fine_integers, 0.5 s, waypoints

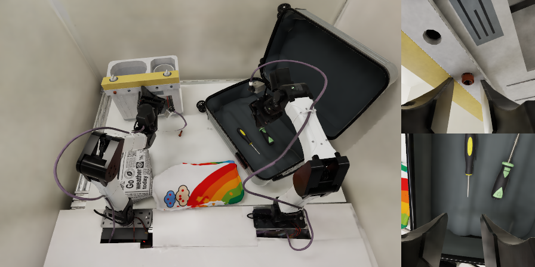R 327 -240 228, 36 27 -89, 59 -81 -1, 42. L 489 257 235, 99 11 -1, -6 43 -90, 31. Camera -174 -17 949, 53 2 -85, 1 -100 -2
32659,-23978,22803,-27723,-9043,-6574,4177,48915,25685,23508,-9449,13388,-7791,3096

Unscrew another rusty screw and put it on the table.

32684,-23959,22797,-27695,-9078,-6572,4184,48974,25838,23383,-9051,13650,-7281,3180
